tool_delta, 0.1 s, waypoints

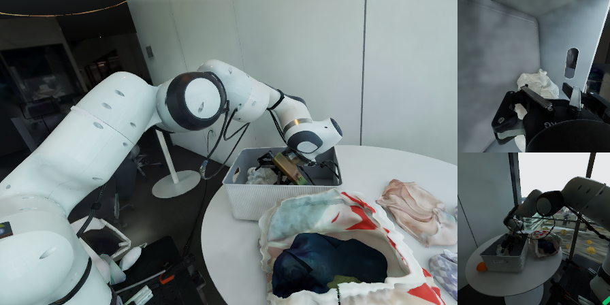R 47 478 791, -69 62 36, -54 -78 31, 87. Camera 556, -8 40 92, 98 20 0

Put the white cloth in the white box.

R500499499502500499501
